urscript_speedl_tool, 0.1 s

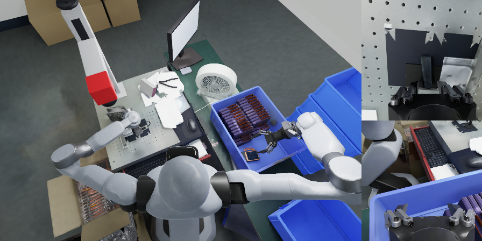R 396 1024 376, -65 75 -10, -15 0 99, 85. L -335 1194 592, -21 92 33, -85 -1 -52, 39. Camera 1214, -1 89 46, 100 1 0

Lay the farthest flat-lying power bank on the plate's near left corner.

speedl(in_tool([0.000, 0.000, 0.000, 0.00, 0.00, 0.00]), a=5) # right
rq_move(11) # right
speedl(in_tool([-0.033, 0.008, -0.107, -0.02, 0.03, -0.01]), a=5) # left
rq_move(142) # left
